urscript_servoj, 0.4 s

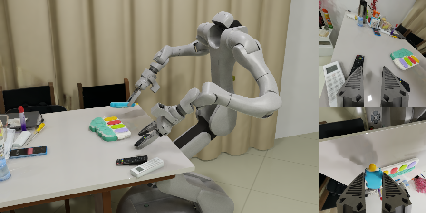R joints -137 -50 39 -135 -86 42 29, 414 -352 78, 67 12 -73, 10 96 24, 66. L joints 99 45 -10 -128 -81 59 19, 506 186 91, 63 -40 -66, -28 -91 29, 75. Camera 969 1680 827, -33 -88 -34, -94 35 0
servoj([-2.3870, -0.8779, 0.6754, -2.3630, -1.4981, 0.7397, 0.5037]) # right
rq_move(115) # right
servoj([1.7260, 0.7878, -0.1827, -2.2380, -1.4112, 1.0379, 0.3262]) # left
rq_move(95) # left

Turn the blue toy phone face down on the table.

servoj([-2.3947, -0.9174, 0.6662, -2.3947, -1.5269, 0.7500, 0.6373]) # right
rq_move(128) # right
servoj([1.7166, 0.8971, -0.1592, -2.2710, -1.3810, 1.0416, 0.3835]) # left
rq_move(94) # left
